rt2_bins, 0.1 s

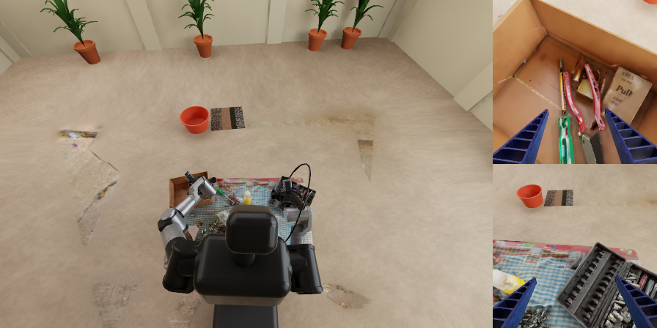R 442 -218 247, 81 13 -57, 16 -99 0, 103. L 512 362 70, 38 50 -78, 75 -65 -6, 76. Camera -99 -11 1308, 56 1 -83, 2 -100 0

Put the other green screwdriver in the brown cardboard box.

0 128 128 128 128 128 128 0 127 112 139 123 129 128 66
